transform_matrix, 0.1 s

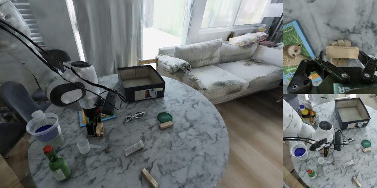R 466 -74 31, 0 1 -100, -82 -58 0, 88. Camera 200 -513 570, 68 46 -57, 56 -83 1
matrix: 0.578 -0.816 0.001 0.466 -0.816 -0.578 0.007 -0.074 -0.005 -0.005 -1.000 0.031; gripper: 0.088

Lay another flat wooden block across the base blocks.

matrix: 0.571 -0.821 0.002 0.467 -0.821 -0.571 0.007 -0.072 -0.004 -0.005 -1.000 0.050
